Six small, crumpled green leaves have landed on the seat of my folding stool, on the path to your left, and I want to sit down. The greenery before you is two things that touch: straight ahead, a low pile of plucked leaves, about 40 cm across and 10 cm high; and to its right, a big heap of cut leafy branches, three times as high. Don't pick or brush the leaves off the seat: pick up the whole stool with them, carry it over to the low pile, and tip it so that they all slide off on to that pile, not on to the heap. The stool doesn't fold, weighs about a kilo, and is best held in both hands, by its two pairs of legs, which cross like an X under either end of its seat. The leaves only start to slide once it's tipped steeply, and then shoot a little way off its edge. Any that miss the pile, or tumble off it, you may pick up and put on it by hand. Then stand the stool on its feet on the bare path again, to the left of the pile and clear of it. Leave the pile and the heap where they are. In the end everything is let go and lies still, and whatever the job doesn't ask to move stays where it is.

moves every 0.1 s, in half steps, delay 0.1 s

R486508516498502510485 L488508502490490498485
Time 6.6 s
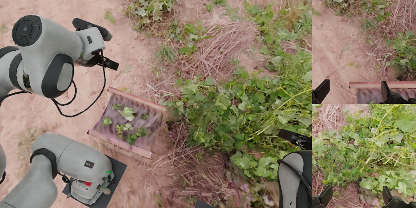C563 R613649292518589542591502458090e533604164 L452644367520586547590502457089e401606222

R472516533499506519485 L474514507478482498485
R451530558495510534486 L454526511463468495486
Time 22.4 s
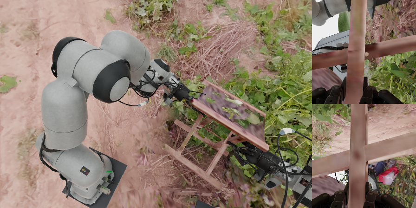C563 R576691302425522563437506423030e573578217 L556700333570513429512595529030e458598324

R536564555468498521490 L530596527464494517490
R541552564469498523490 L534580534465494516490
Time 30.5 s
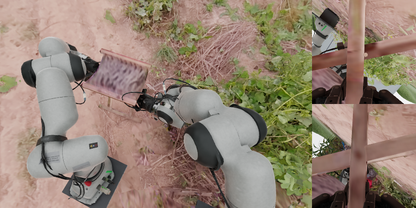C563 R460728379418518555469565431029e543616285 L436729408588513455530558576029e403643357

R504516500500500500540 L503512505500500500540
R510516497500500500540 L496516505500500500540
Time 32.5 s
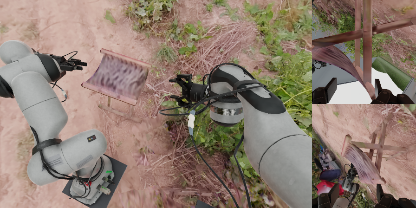C563 R517671354427551545512575435070e561577223 L399710415599510492501555583069e384635345

R673440383500490432500 L493464495492480506500
R672454377499488430500 L494468497492482506500
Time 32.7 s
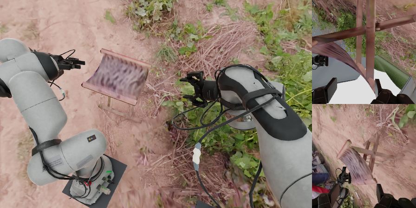C563 R529662348436563544527572437070e561577209 L398706414599510494500555583069e384631344

R675466373499486430500 L495470496492482506500
R678480370497486431500 L496472497493484508500
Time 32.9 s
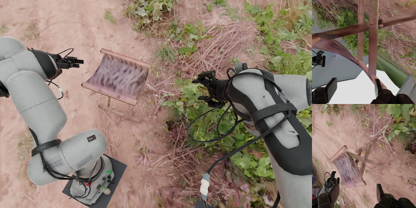C563 R541655342446572543542568440070e559579198 L397703413599510495499555583069e385628343

R679488369497486431500 L496476497492484506500
R680500366497488431500 L497478499492486506500
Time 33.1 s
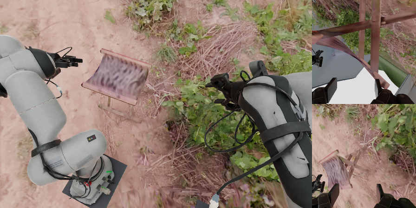C563 R554650334458580542556560443070e556582190 L397700413599510496498555583069e385625342

R680506366497486431500 L499482498492486506500
R677516361498484433500 L499484498492486506500
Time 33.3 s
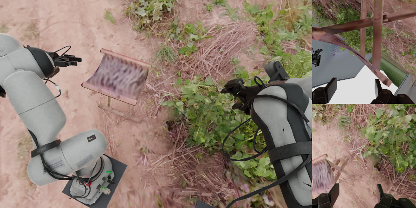C563 R567647327471586542567550445070e552585183 L397697412599510497497555583069e386623341

R676522359498484433500 L499486498492488506500
R666530360498484437500 L499488498492488506500
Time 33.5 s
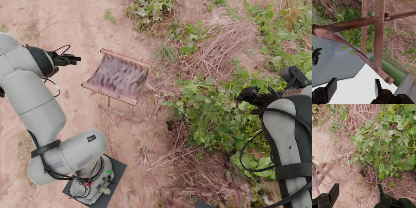C563 R580645319484589542576538448070e548589177 L397695412599510497497556583069e386621340

R654536364498486440500 L497490499492488506500
R629538377496488450500 L497494499492488506500
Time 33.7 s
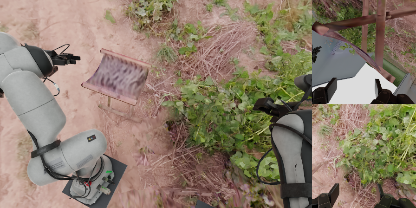C563 R593644310496590543583527452070e544593173 L397694411599511497496556583069e386620339

R610540392496490454500 L497498499494488506500
R589538412496492463500 L497502499494490506500
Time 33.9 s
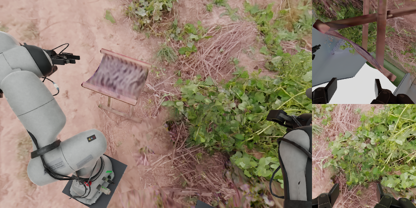C563 R600644304503590543587519454070e541596169 L397693411599511498496556583069e386619339

R575540424497492468500 L498504501494490506500
R551538446495494478500 L498506501494490506500
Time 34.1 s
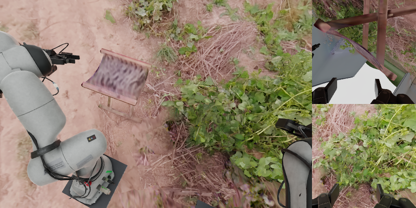C563 R608644297511589544589510456070e537601166 L397692411599511498496556583069e387618339

R531536461494496485500 L498508501494490506500
R519534472493498488500 L498508501492490506500
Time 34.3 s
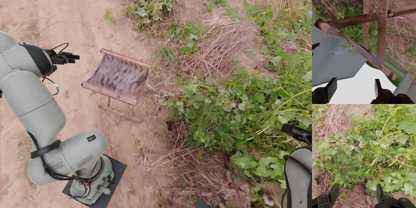C563 R611645295514588545590507457070e536602165 L397691411599511498496555583069e387618339

R516534478493500490500 L498508501492490506500
R516534478493500490500 L498508501492490506500
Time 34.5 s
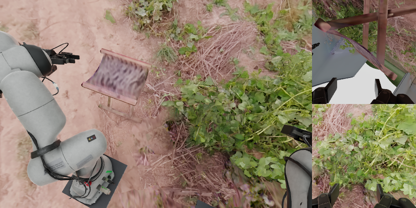C563 R611645294514588545590507458070e535603164 L397691411599511498495556583069e387618338

R516534478493500490500 L499510503494490506500
R512528480495500491500 L503508505496492505500
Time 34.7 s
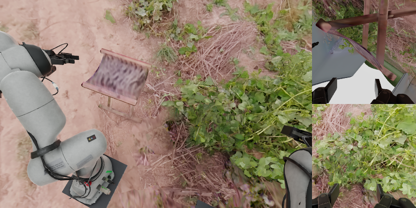C563 R612646294515588544590505458070e535603164 L396692411599512500493557582069e387617338

R506518486497500495500 L507506505
R502506490 L506504503
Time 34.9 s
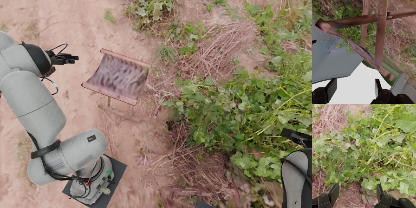C563 R613649292517589543591503458070e534603164 L396692411599513502491558581069e388616337

R498498496 L504502503
R498496501
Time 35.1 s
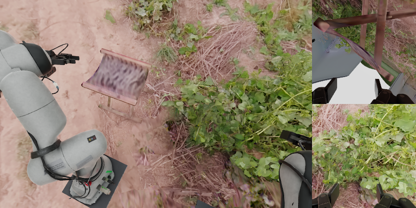C563 R613649291518589543591502458070e533604164 L397692411599514502490558581069e388615337

L496502502
L496502502
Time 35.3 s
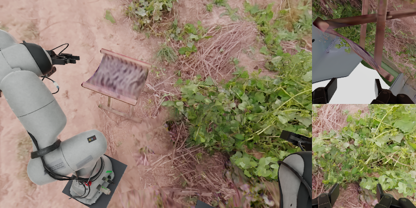C563 R613649291518588543591502458070e533605164 L397692411599514502490558581069e389615337

L496502502
hold
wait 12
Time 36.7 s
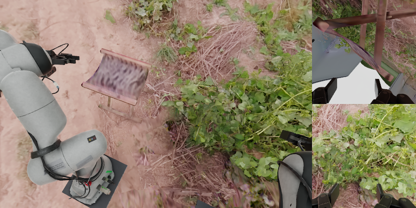C563 R613649291518588543591502458070e533605164 L397692411599514503490558581069e389615338

hold
hold
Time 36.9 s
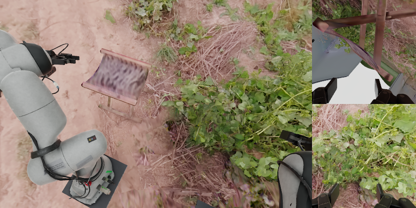C563 R613649291518589543591502458070e533605164 L397693411599514503490558581069e388615338

hold
hold
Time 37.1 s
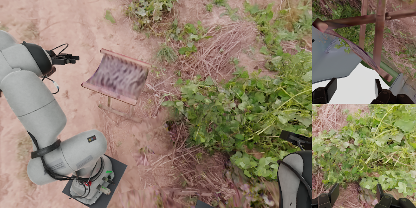C563 R613650291518589542591502458070e533604164 L397693411599514503490558581069e388615338

R501496502 L502496499
R500496500 L501496497
L501496497
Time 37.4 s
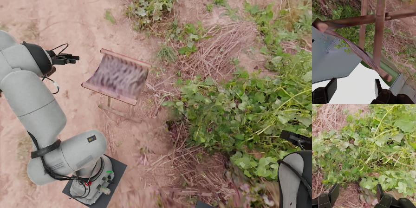C563 R613649291518589542591502458070e533604164 L396693411599514503490558581069e388615338

L501496497
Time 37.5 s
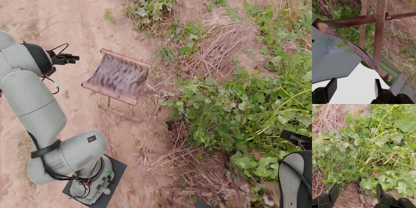C563 R613649291518589543591502458070e533604164 L396693411599514503490558581069e388615338

done
